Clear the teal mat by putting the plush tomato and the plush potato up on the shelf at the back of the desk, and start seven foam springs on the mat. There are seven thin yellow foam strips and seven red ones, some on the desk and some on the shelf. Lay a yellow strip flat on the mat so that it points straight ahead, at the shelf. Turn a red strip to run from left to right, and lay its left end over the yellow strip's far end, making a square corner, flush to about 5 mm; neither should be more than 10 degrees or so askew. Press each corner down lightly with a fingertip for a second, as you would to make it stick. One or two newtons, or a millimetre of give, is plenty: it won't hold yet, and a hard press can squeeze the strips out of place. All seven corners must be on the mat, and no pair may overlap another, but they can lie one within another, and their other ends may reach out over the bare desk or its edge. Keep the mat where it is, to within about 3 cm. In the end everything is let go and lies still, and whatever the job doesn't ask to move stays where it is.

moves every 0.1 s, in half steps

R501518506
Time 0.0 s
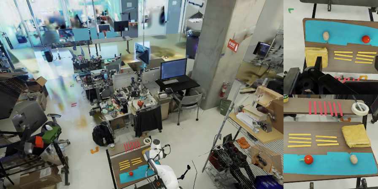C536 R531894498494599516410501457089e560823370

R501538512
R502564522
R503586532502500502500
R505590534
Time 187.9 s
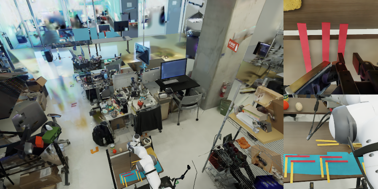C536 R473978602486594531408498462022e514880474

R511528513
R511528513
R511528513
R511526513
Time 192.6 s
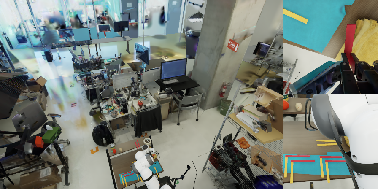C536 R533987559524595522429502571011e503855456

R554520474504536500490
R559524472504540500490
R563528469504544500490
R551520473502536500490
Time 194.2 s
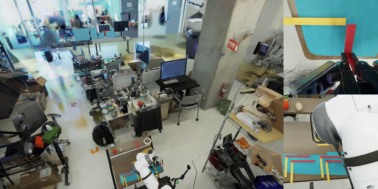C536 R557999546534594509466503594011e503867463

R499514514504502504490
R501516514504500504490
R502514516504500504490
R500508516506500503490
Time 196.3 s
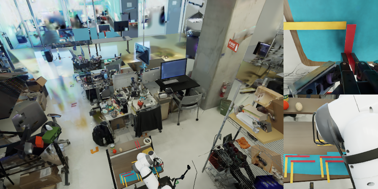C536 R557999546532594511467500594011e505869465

R508512475
R508508481
R507504485
R507502487
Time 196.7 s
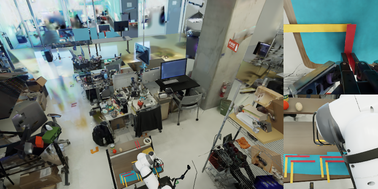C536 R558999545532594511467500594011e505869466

R505500489
R505500489
R505500489
R503500492
R500498496
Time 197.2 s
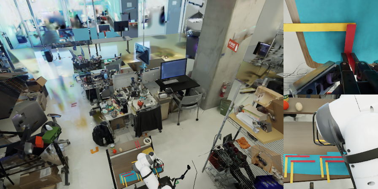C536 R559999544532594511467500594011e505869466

hold
R498496500
R498496500
R498496500
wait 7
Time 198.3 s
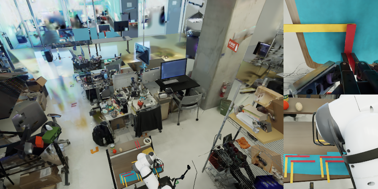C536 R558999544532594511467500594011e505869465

R502498498500500500514
R500498498500500500511
R500494498500500500511
R500490498
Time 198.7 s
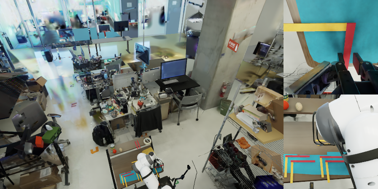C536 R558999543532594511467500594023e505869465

R494482499499500506500
R490474497495500513500
R477476492491500525500
R469480489486500536500
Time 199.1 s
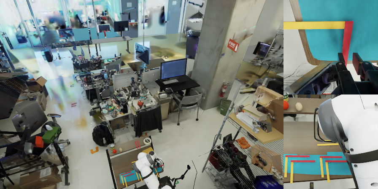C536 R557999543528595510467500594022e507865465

R458490486483500546500
R455492489483500550500
R451496491486500544478
R451498495489500533478
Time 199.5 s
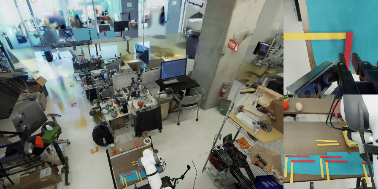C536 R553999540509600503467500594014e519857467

R451504497492500525481
R458508498494500517491
R464516500495500513500
R474520501495502509500
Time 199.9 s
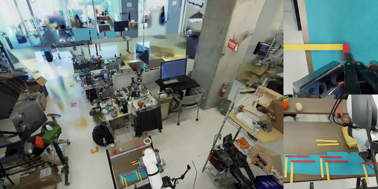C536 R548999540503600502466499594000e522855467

R480522500495502507500
R484524502497502506500
R490524503496502504500
R494526505
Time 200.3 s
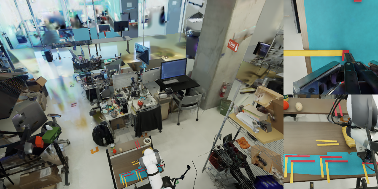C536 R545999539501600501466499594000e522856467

R499526506
R501526506
R501526508
R501524508
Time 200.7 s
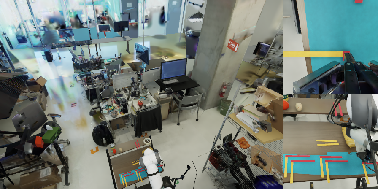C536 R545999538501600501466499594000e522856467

R501524510
R501522510
R501522510
R501520510
R501516508
R499510506
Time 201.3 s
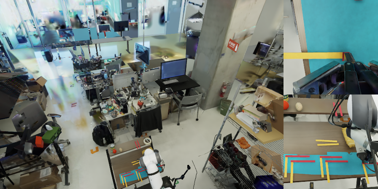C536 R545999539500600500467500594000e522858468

R498504502
hold
R498496498
R500494498
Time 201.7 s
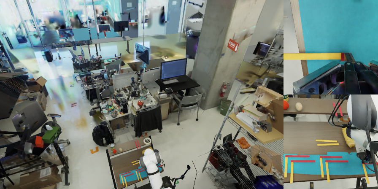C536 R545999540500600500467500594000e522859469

R500494496
R500496496
R500496496
R500496496
R500496496
R500496496
R500496496
R500496496
R500496496
R500496496
R500496496
R500496496
R500498496
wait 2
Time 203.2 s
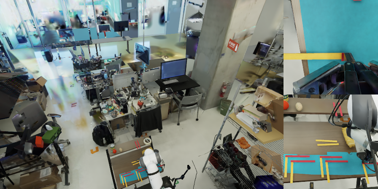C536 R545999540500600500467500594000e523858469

R500502498
R500504498
R500506498
R500506498
R500506498
